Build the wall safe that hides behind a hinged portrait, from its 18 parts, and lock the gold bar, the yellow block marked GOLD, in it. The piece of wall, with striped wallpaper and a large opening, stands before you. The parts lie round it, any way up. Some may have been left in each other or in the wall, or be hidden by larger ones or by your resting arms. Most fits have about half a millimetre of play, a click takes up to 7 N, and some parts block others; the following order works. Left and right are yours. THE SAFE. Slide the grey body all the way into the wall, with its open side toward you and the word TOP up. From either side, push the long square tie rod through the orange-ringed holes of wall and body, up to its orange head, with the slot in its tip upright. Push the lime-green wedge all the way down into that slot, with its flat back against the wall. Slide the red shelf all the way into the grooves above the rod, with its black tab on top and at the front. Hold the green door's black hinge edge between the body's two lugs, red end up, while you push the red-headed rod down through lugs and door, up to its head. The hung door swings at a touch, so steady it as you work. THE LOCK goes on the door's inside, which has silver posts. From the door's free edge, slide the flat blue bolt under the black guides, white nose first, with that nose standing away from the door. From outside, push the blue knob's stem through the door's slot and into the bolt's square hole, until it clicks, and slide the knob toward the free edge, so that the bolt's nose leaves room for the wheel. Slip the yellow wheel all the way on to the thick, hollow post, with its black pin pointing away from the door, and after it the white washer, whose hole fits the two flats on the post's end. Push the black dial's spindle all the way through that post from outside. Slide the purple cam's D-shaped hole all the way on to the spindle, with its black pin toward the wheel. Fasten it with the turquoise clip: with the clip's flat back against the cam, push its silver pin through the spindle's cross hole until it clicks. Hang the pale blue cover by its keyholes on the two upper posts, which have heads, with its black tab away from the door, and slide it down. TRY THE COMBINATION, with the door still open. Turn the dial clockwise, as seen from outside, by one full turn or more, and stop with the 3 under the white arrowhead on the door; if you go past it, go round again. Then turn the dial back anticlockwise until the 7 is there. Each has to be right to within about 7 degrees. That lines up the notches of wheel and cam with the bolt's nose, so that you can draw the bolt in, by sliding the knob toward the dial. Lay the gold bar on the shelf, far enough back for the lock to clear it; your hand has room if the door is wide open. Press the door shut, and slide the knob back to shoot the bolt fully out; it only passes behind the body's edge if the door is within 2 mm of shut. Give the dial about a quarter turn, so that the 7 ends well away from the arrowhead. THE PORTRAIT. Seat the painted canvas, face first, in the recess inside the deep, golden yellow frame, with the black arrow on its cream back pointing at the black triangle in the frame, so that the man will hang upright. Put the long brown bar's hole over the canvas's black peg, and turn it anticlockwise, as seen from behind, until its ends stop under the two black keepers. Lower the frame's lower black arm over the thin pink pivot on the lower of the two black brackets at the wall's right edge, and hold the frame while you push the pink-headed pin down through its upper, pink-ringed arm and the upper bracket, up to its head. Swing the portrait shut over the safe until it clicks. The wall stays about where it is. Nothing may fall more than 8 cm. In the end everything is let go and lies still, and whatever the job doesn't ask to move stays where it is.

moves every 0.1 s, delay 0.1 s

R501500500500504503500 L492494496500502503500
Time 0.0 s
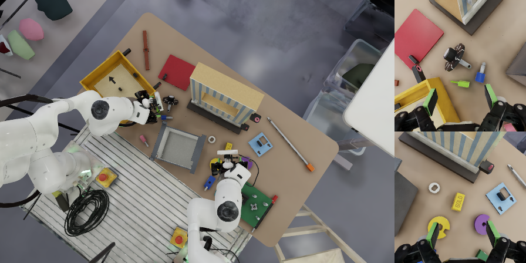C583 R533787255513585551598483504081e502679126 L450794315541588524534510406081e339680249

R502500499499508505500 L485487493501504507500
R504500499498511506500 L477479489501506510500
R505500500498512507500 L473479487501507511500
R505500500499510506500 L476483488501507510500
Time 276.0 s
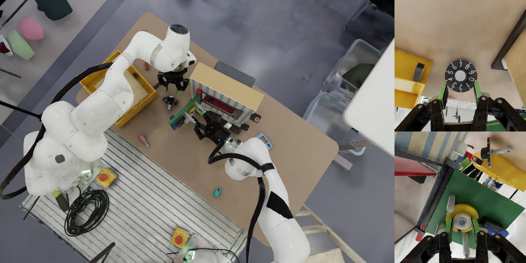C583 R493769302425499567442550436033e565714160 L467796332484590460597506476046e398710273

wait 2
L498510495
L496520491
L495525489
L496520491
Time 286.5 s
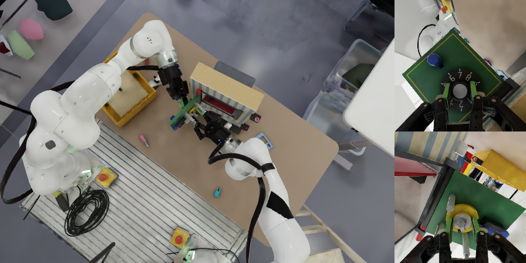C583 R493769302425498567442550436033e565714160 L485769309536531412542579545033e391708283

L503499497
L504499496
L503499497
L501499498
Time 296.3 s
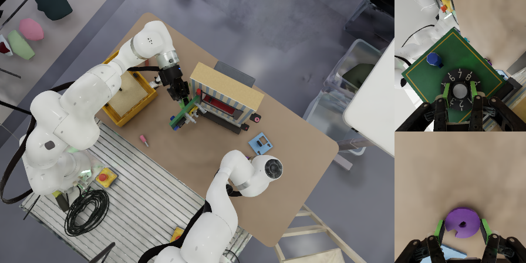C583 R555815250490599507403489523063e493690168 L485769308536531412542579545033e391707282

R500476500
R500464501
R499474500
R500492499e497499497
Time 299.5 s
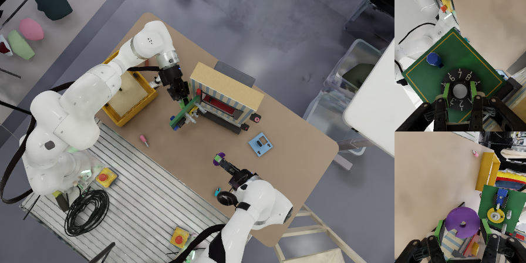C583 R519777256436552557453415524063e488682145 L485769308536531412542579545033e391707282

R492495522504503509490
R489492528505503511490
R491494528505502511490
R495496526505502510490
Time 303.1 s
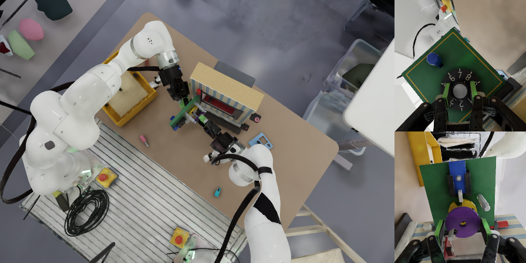C583 R498769298427499569505400505063e543695160 L485769308536531412542579545033e391707282

R497500503
R497500503
R497500503
R497500504
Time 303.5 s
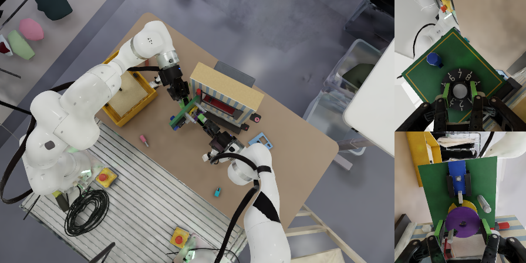C583 R497769299427499569505400505063e543696161 L485769308536531412542579545033e391707282

R499500503
hold
hold
hold
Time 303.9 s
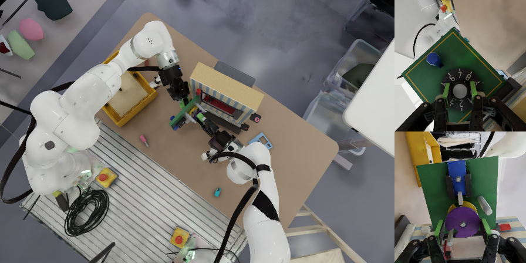C583 R496769299427499569505400505063e543696162 L485769308536531412542579545033e391707282

R500500501
R498500503
R496500505
R495500506500501500490
R496500504
R498500503
R498500503
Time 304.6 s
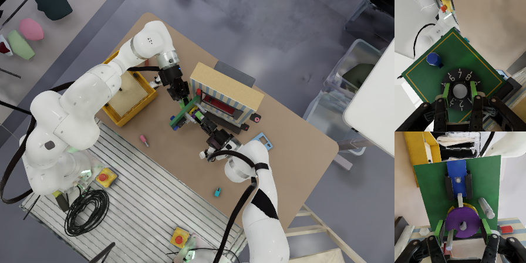C583 R494769301428499569506400505063e544697163 L485769308536531412542579545033e391707282

R497500503
R498500502
R498500502
R499500502
R499500502
R499500502
R499500502
R499500502
R499500502
R499500501
R499500501
R499500502
R499500501
R499500501
hold
R500500501
R500500501500500500514
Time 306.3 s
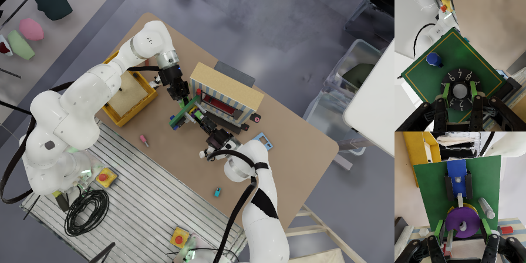C583 R494769301428499569506400505063e544697163 L485769308536531412542579545033e391707282

R499500501500500500510
R499500501500500500510
R499500500
hold
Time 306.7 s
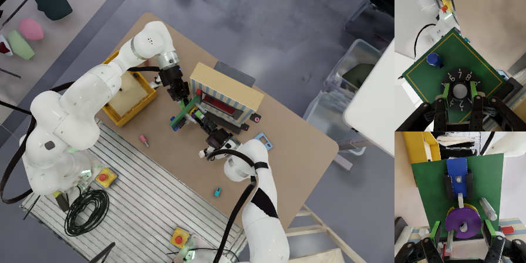C583 R494769302428499569506400505073e544697163 L485769308536531412542579545033e391707282

hold
hold
hold
hold
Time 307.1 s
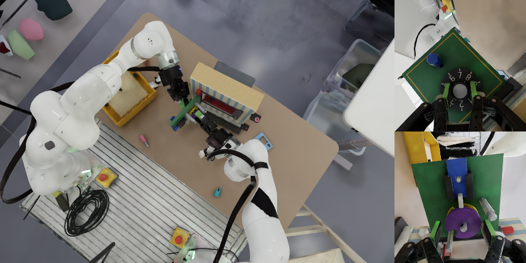C583 R494769302428499569506400505073e544697163 L485769308536531412542579545033e391707282

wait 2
R505500494
R510500490
R519500481
R522500476
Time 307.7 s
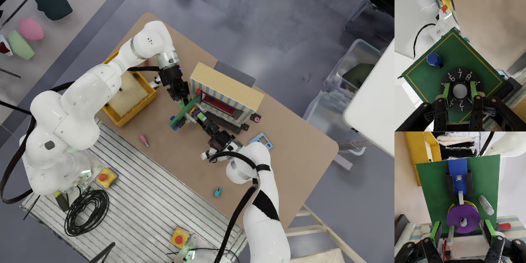C583 R497769299428499570506400504073e544696161 L485769308536531412542579545033e391707282

R515499483
R503500492497499496500
R496502498494497492500
R499503491491496487500
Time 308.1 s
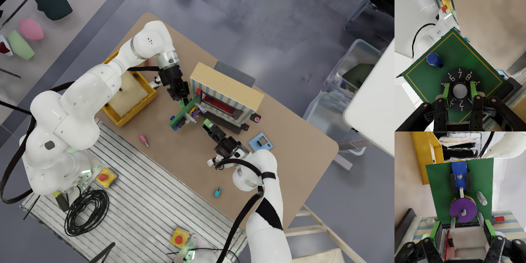C583 R502770293428503569502400506073e541692157 L485769308536531412542579545033e391707282

R503505485491495485500
R505509477490495484476
R505511472490495484476
R506512468491496485479
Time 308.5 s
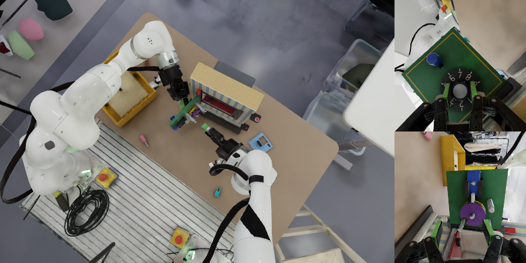C583 R504773286427528562479404519065e526686153 L485769308536531412542579545033e391707282

R505512466492496487488
R504510475494497491500
R505509476494497492500
R507511473494497490500
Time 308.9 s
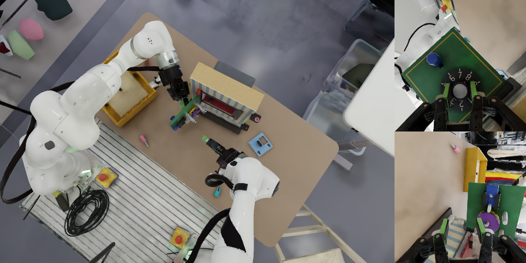C583 R506777274430547554461412527048e508681148 L485769308536531412542579545033e391707282

R508511470494497489500
R505510471494497490500
R506512470494497490500
R507512468494497490500e461506494
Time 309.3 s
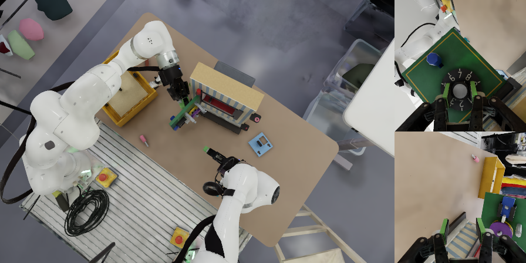C583 R509783262436562546447421532048e493682146 L485769308536531412542579545033e391707282

R505512468494497489500e460508494
R506513468493497489500
R507513469494497490500
R507512469494497490500
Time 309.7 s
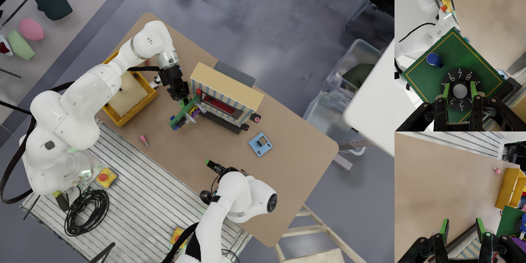C583 R512789248445575537434434536048e478685143 L485769308536531412542579545033e391707282

R507512468494497489500
R506512471494497489500
R506512472494497489500
R507514470493496488500
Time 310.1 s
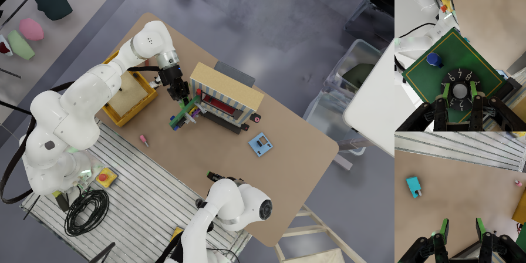C583 R515795235457586528423449538048e466690139 L485769308536531412542579545033e391707282

R506511475495497489500e473516491
R505511478495497489500e472518491
R505512479494497488500
R504511481494498490500
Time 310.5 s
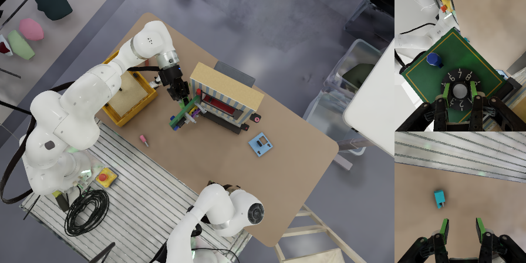C583 R518800224470594518414466538048e456696135 L485769308536531412542579545033e391707282

R503508487495498490500
R504507489495498491500
R503507491496498492500
R502505493497498493500
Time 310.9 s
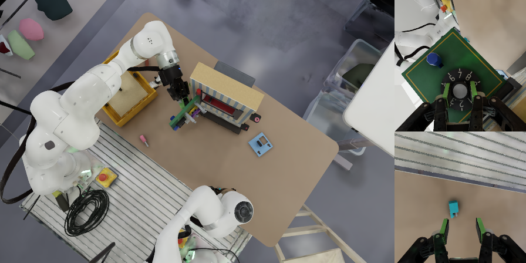C583 R519804218483598509409480537048e449701133 L485769308536531412542579545033e391707282

R502503495498499495500e487513498
R501503497497499494500e485516500
R501505497496498493500
R501506498496498492500
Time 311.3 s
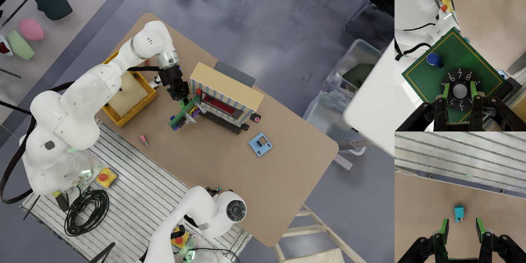C583 R520806215491599505407490535048e444707132 L485769308536531412542579545033e391707282

R501504498496498492500
R500502499497499494500e488516499
Re491513501
R500499502
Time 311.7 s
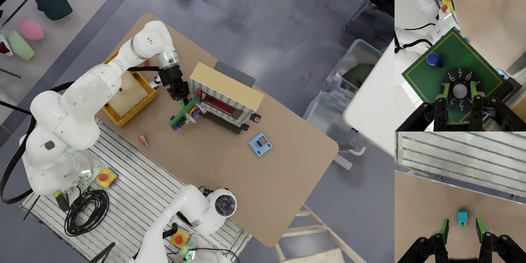C583 R520808214500600500406500534048e440711131 L485769308536531412542579545033e391707282

R500499502
R500499503
R499498503
hold
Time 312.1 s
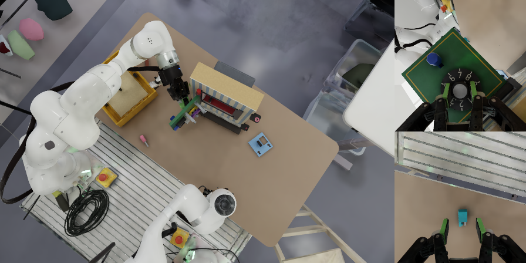C583 R520808214500600499406500534048e439713131 L485769308536531412542579545033e391707282

hold
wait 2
R500510500
R500519501
R501521501
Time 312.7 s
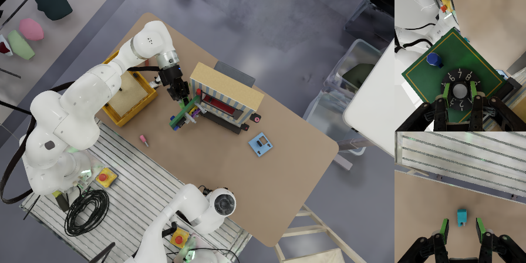C583 R520810214500600499406500534048e439712132 L485769308536531412542579545033e391707282

R502515501e495508510
R501507501501500500460e495508505
R501503500501500500460
R499500500500500500460
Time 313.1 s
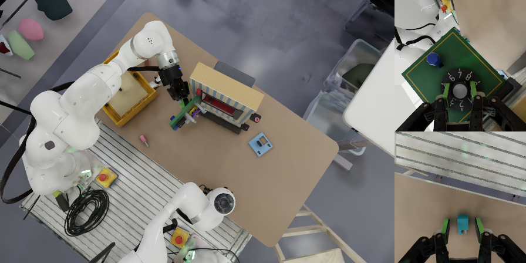C583 R521815215500600500406500534040e439713135 L485769308536531412542579545033e391707282

R499500499500500500464
R499500499500500500473
R499500499500500500481
R500501499500500500481
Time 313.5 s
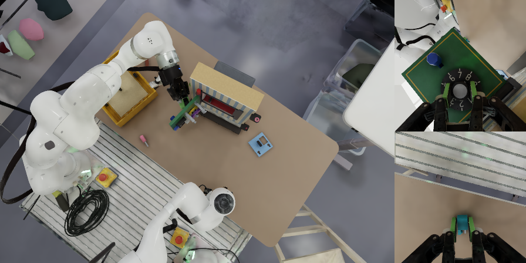C583 R520815215500600500406500534018e439713134 L485769308536531412542579545033e391707282

R500501499500500500481
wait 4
R500495500
R500490500
R500476500
R499465501
R499475501e494508495
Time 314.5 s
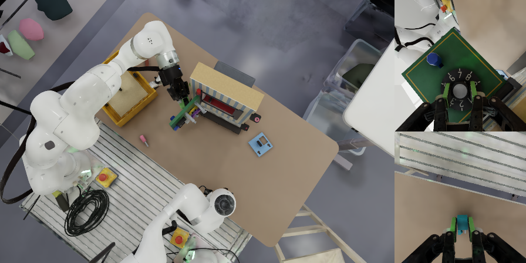C583 R521809214500600500406500534018e438715133 L485769308536531412542579545033e391707282

R500492501e496507501
R503501501
R502499503
R500497503
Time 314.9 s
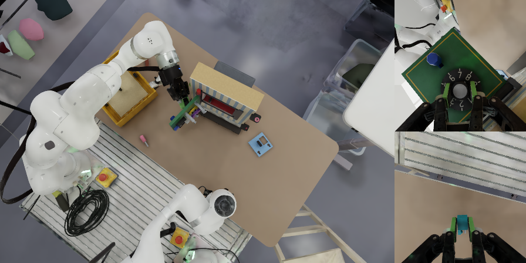C583 R520806214500600500406500534018e436717131 L485769308536531412542579545033e391707282

R500498502
R501498501
R501499501
hold
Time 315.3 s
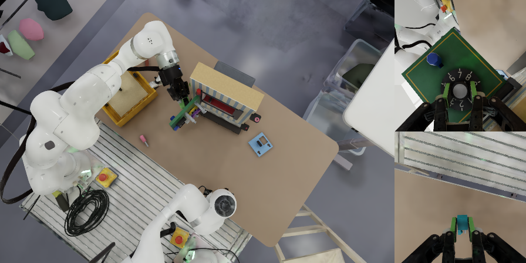C583 R520805214500600500406500534018e437716131 L485769308536531412542579545033e391707282

hold
hold
hold
R500497501504500503490
R499493502508499506490
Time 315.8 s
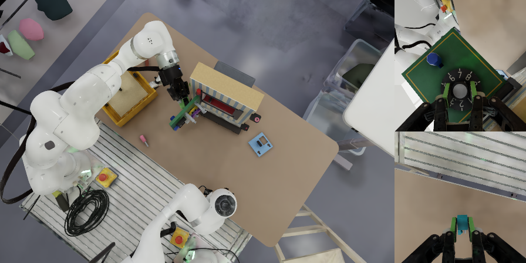C583 R520805215500600501406499534018e437716131 L485769308536531412542579545033e391707282

R499487504512497510490
R498484506514497511490
R498481510516497512490
R498481512515497512490
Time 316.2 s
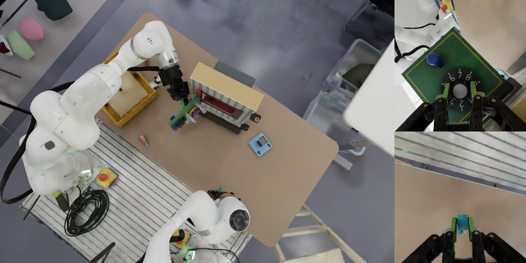C583 R520799217486597518406481529018e441710130 L485769308536531412542579545033e391707282

R497480516515497512490e513485503
R497479520515497511490e515484506
R497479524515497511490
R495479527515497512490
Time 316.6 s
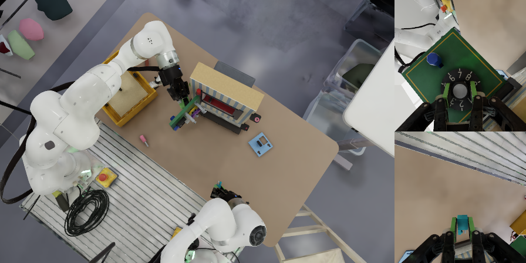C583 R519791225469587538410460519018e447703131 L485769308536531412542579545033e391707282

R495481530515497512490
R495484531514497511490
R495491522509498506490
R494492523508499506490
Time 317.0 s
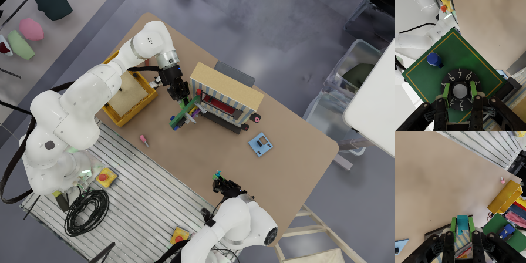C583 R517783236454572552418443506018e459694134 L485769308536531412542579545033e391707282

R491491529510498507490
R492492529510498508490
R496495529510499507490
R491495531511498507490
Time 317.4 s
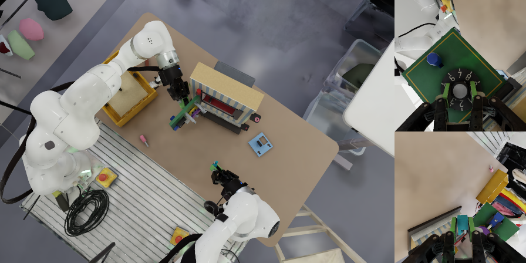C583 R515780247446559560425434496018e469688138 L485769308536531412542579545033e391707282

R489496532510498507490
R493496532510499507490
R492496533511499507490
R489498532510498507490
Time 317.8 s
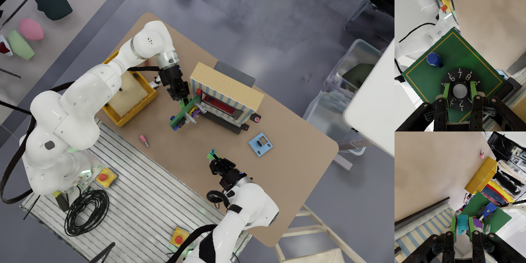C583 R510778260438543566432428484018e484683143 L485769308536531412542579545033e391707282

R490499531510498508490
R490498533511498509490
R492500525509499506490
R493500523509499506490
